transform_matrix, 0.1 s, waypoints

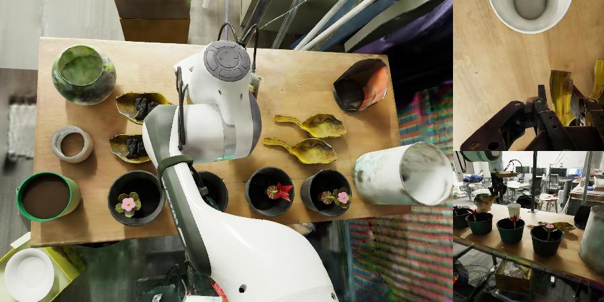R 641 137 144, 2 1 -100, -98 22 -2, 27. Camera 444 211 842, 16 -21 -97, -2 -98 21
matrix: -0.220 -0.975 0.019 0.641 -0.975 0.220 0.010 0.137 -0.014 -0.016 -1.000 0.144; gripper: 0.027

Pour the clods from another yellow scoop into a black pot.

matrix: 0.014 -1.000 -0.003 0.633 -1.000 -0.014 -0.002 0.066 0.002 0.003 -1.000 0.179; gripper: 0.000
